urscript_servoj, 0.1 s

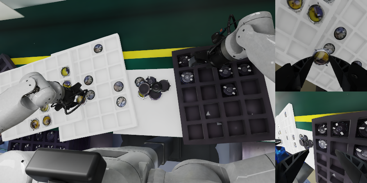R joints 15 -20 -39 -96 131 59 -1, 359 -228 114, -6 54 -84, 8 -84 -54, 75. L joints 7 1 15 -134 -164 -3 75, 233 298 90, -1 2 -100, 74 -67 -2, 53. Camera 143 -197 865, 15 27 -95, 4 -96 -27
servoj([0.2567, -0.3536, -0.6889, -1.6803, 2.2801, 1.0262, -0.0247]) # right
rq_move(41) # right
servoj([0.1188, 0.0138, 0.2631, -2.3370, -2.8670, -0.0561, 1.3040]) # left
rq_move(105) # left

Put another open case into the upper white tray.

rq_move(40) # right
servoj([0.1051, 0.1425, 0.2490, -2.2388, -2.8940, 0.0130, 1.2892]) # left
rq_move(153) # left
